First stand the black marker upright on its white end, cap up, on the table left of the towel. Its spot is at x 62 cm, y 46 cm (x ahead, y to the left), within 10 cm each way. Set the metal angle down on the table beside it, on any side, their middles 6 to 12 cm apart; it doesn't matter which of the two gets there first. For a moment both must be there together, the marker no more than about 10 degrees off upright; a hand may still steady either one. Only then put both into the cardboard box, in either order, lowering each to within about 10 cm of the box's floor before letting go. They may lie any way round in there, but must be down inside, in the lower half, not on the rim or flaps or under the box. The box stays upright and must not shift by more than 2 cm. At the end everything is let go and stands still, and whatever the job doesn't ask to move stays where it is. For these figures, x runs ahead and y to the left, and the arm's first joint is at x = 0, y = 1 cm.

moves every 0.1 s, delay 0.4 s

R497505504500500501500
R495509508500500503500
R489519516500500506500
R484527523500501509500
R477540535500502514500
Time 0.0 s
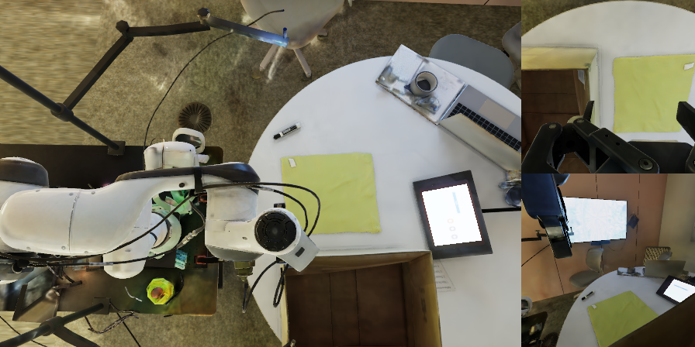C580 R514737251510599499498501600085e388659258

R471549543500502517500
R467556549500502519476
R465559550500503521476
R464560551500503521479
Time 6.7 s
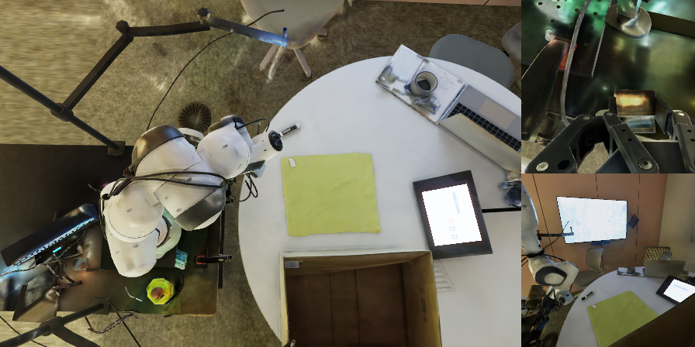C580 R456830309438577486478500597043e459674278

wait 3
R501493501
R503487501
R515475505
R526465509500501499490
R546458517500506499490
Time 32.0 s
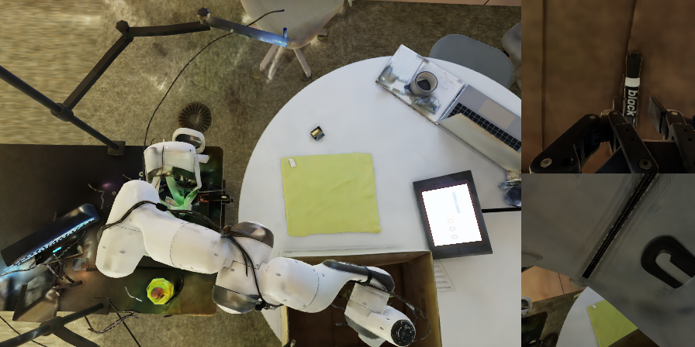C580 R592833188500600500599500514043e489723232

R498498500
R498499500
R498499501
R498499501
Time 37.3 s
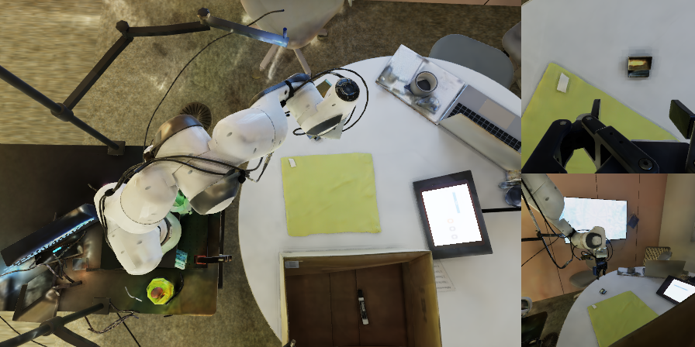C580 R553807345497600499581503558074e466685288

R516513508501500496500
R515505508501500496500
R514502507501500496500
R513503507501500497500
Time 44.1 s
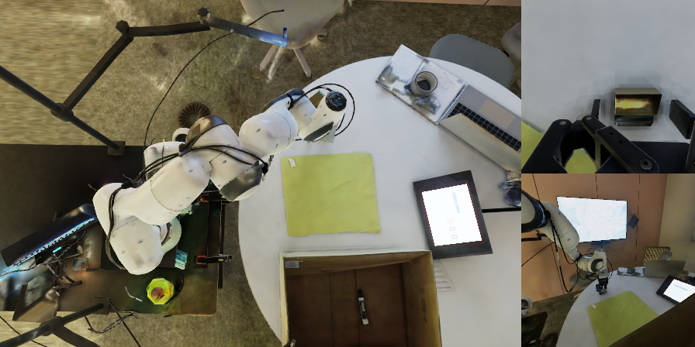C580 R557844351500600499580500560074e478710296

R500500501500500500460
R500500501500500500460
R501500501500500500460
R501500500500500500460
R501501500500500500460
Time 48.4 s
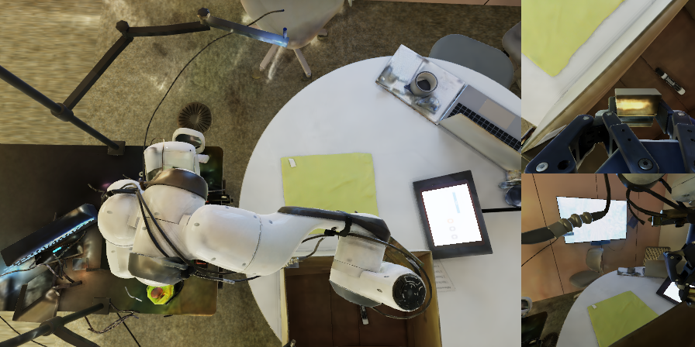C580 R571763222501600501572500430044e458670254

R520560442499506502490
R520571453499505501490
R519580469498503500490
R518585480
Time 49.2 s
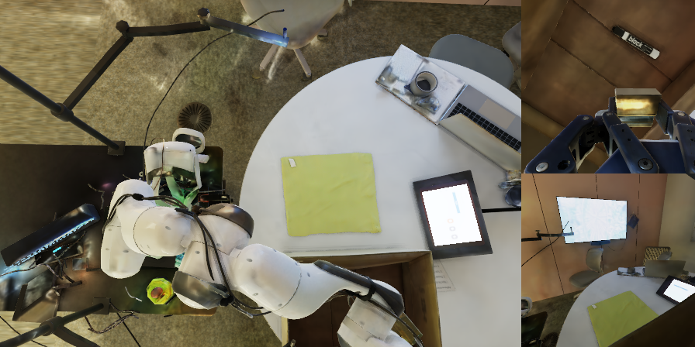C580 R576791183499600502560502420044e477690241

R513563495
R513551495
R514536495
R514524496
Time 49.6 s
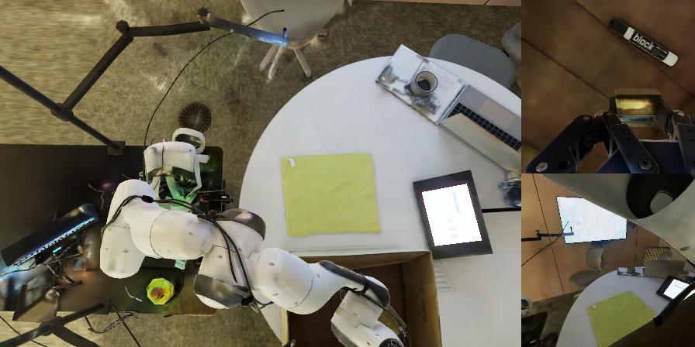C580 R576821182498600501560502420044e484703238

R514512496
R513504497
R512500497
R511499498
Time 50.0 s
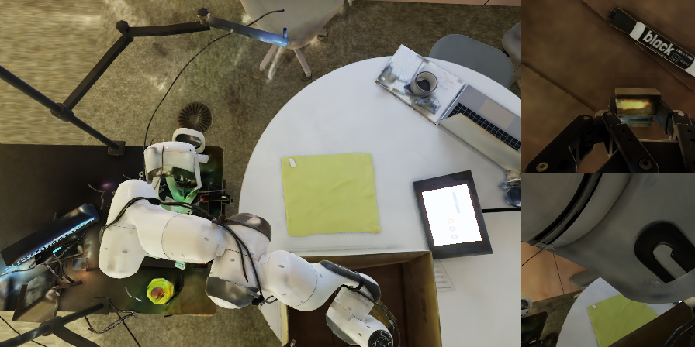C580 R576834182498600500560501420044e488711237

R510499498
R509500499
R507501499500500499524
R505502499500500500524
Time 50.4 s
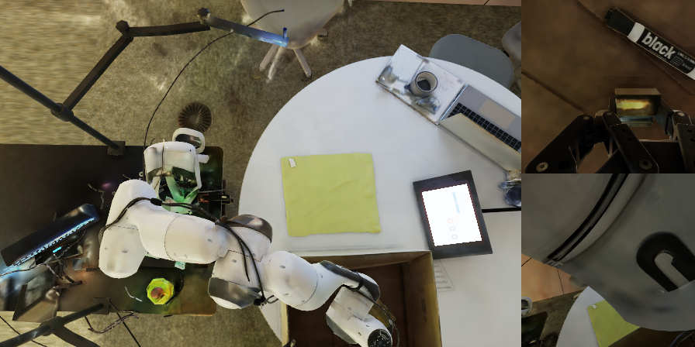C580 R577837182499600500560501420044e488714236

R503502499500500500524
R501501500500500500518
R499500501501500501510
R498499501
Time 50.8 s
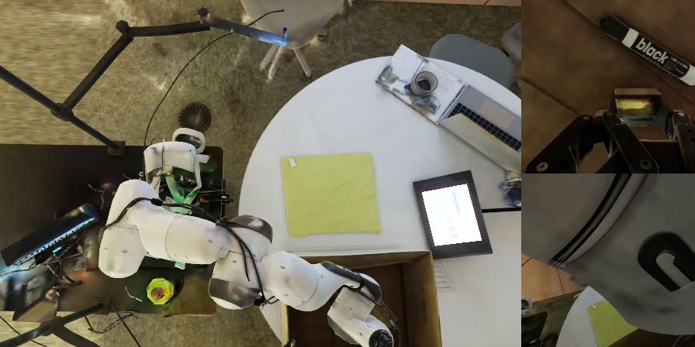C580 R579836181500600500560500420049e488715236

R498499501
R498499501
hold
hold
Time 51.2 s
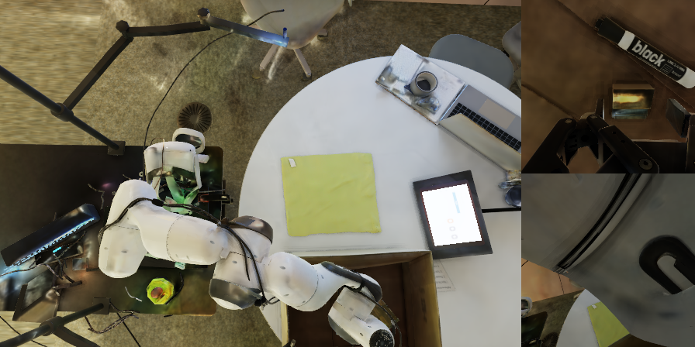C580 R580837181500600500560500420067e489716236

hold
hold
hold
R500488500
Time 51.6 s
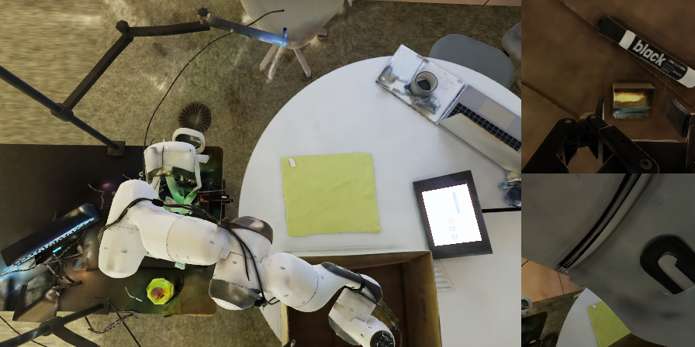C580 R579837181500600501560501420068e489716235

R500477500
R499454500
R497434500
R495414499
R491402500
R488398502
R486399503498500502500
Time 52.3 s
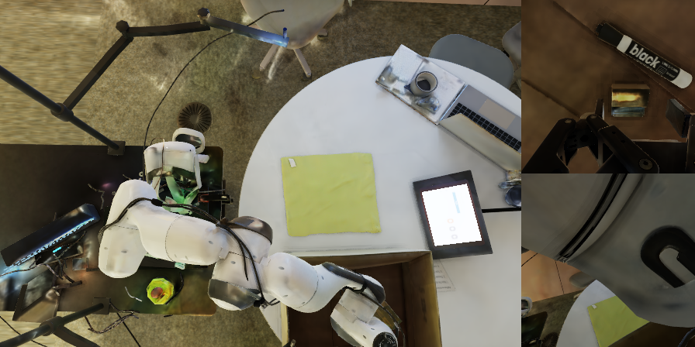C580 R581832181500600501560501420068e488713235

R485406504498501502500
R485412504497502502500
R487429502497502503500
R489444501497502503500
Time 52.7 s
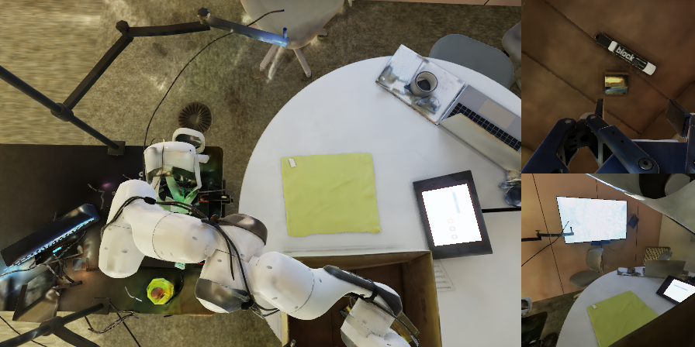C580 R583800180502600503562501421068e482700237

R491468500497502503500
R493487498497503502500
R494498498497503502500
R494502497497503502500
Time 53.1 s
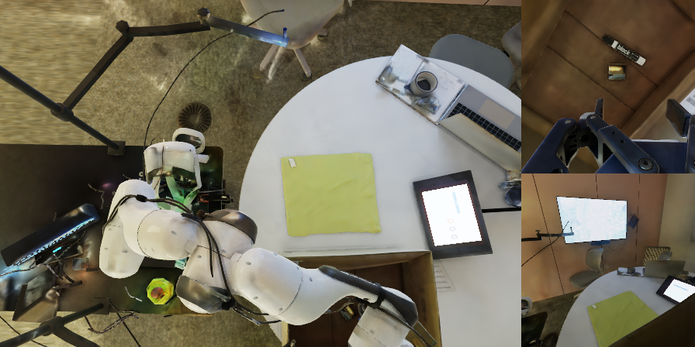C580 R581777181502600503562501422068e477691238

R494502497497502502500
R494502497497502502500
R495502498497502502500
R497501500
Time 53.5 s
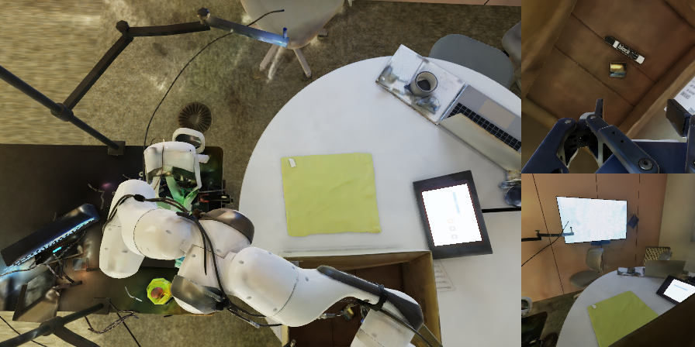C580 R581771182502600503562501421068e476688238

hold
hold
hold
hold
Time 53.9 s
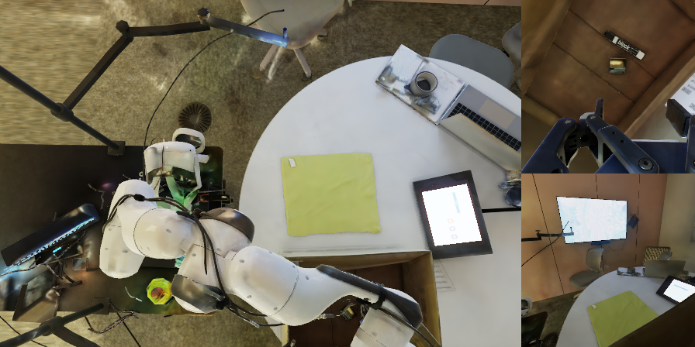C580 R580772181500600501561501420068e476688239

hold
hold
hold
hold
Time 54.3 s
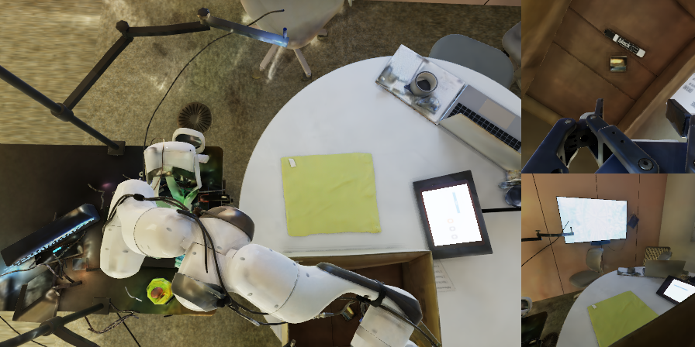C580 R579772181499600500560501420068e476688240

hold
hold
hold
hold
hold
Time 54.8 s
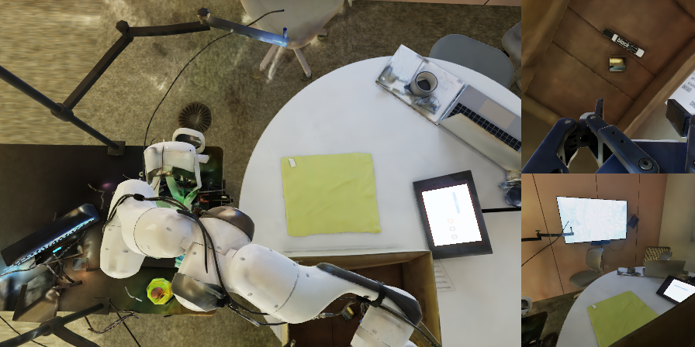C580 R579772181499600500560500420068e476688240

hold
hold
hold
hold
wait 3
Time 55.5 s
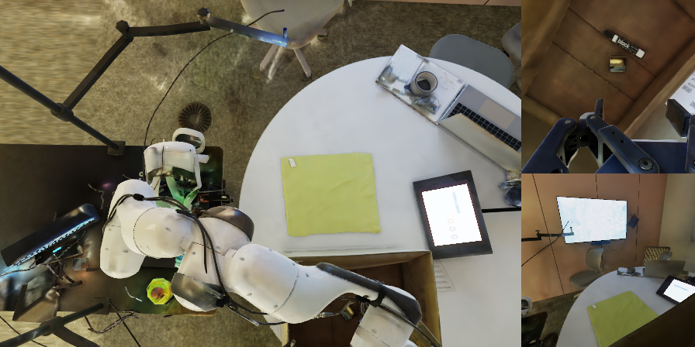C580 R579772181500600500560500420068e476688240

done
